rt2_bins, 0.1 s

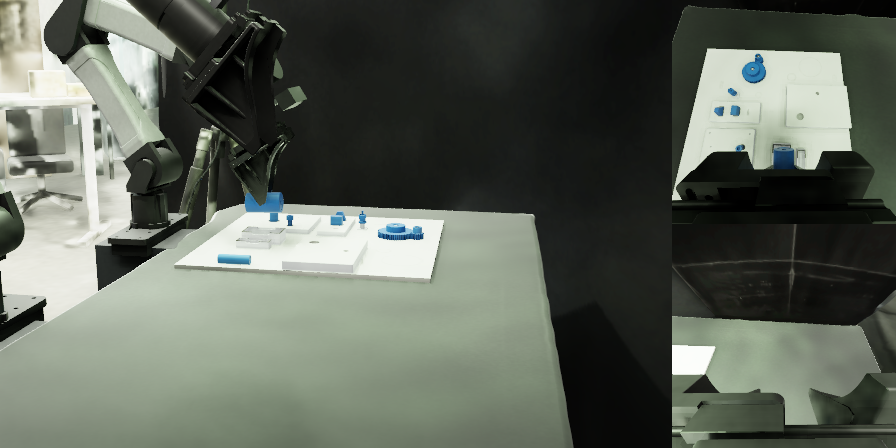R 337 -243 236, 75 2 -66, 3 -100 1, 73. L 211 220 85, 53 0 -85, 2 -100 1, 29. Camera 558 -1025 333, -17 96 -22, 98 18 0

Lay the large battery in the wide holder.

0 128 128 128 128 128 128 3 128 128 126 127 128 128 255
